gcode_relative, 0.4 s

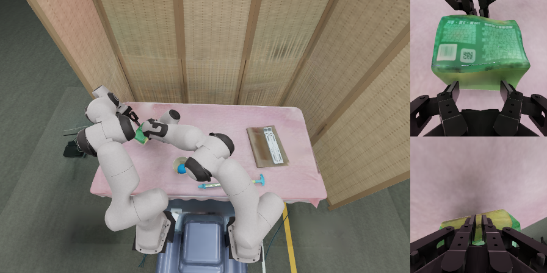R 497 361 84, 1 57 -82, -85 43 29, 10. L 550 477 93, -21 -47 -86, -91 41 0, 60. Camera -171 -36 1248, 52 4 -85, 8 -100 1

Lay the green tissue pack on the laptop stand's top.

T1 G91 G1 X3.0 Y-44.7 Z0.4 A-0.7 B-0.6 C1.5 S10.2
T2 G91 G1 X-0.2 Y-44.2 Z0.1 A-0.1 B-0.3 C1.4 S59.7
